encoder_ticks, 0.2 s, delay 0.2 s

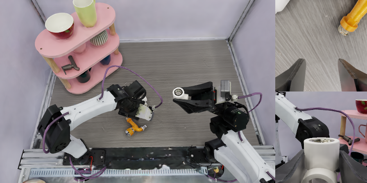R joints 18 38 23 66 -49 40, 137 -108 386, 15 85 51, 98 -20 4, 37. L joints -51 87 65 -52 2 61, 212 82 102, 14 -22 -96, -91 36 -22, 38. Camera -159 18 955, 48 2 -88, -1 -100 -3
2251,2486,2311,2804,1488,2504,37,1467,3042,2791,1451,2066,2738,38

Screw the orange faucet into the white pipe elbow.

2252,2467,2275,2841,1555,2563,0,1407,3122,2865,1307,2214,2961,39
